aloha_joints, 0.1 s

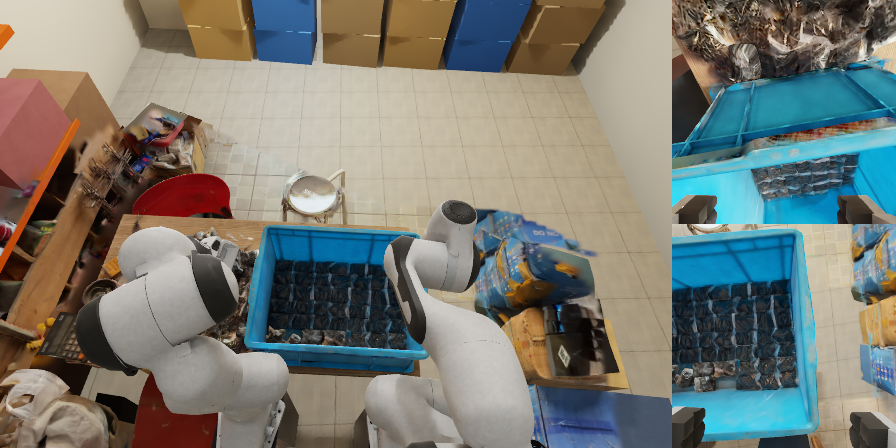R joints -1 -39 -1 -160 1 120 46, 323 -217 479, 0 2 -100, -5 -100 -2, 78. L joints 12 -5 19 -158 -36 127 22, 301 311 316, 0 -57 -82, 99 -10 7, 64. Camera -123 -11 1382, 53 3 -85, 11 -99 3
[0.218, -0.093, 0.334, -2.759, -0.622, 2.225, 0.382, 0.82, -0.012, -0.686, -0.017, -2.785, 0.012, 2.094, 0.802, 1.00]

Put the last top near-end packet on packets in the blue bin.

[0.262, 0.202, 0.355, -2.681, -0.752, 2.302, 0.605, 0.84, -0.012, -0.686, -0.017, -2.785, 0.012, 2.094, 0.802, 1.00]
